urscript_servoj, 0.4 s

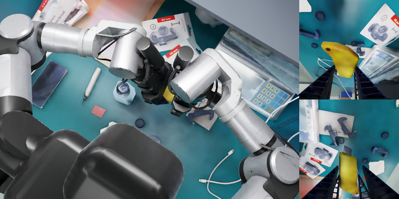R joints -77 -30 56 -95 -73 97 67, 342 -1 172, 0 0 -100, -98 -18 0, 59. L joints -56 53 -48 -116 75 74 -78, 339 37 167, 7 -37 -93, 98 17 0, 50. Camera 87 -59 1286, 18 12 -98, 55 -84 0
servoj([-1.3386, -0.5155, 0.9710, -1.6585, -1.2708, 1.6961, 1.1609]) # right
rq_move(109) # right
servoj([-0.9816, 0.9233, -0.8439, -2.0168, 1.3103, 1.2892, -1.3688]) # left
rq_move(133) # left

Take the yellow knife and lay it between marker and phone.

servoj([-1.3214, -0.6448, 0.9158, -1.7359, -1.3271, 1.7278, 1.1141]) # right
rq_move(106) # right
servoj([-0.9053, 1.0669, -0.7948, -2.0595, 1.4182, 1.2615, -1.1937]) # left
rq_move(234) # left
